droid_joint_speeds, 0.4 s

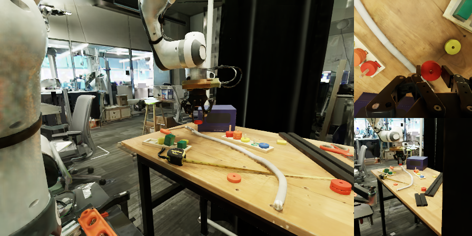R joints 15 24 7 -109 -6 137 -21, 600 230 98, 5 0 -100, -71 70 -4, 36. Camera 53 -282 267, 63 75 -21, 76 -64 -2

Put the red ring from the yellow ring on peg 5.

[-0.13, 0.17, 0.01, 0.27, -0.01, -0.04, -0.45, 0.74]
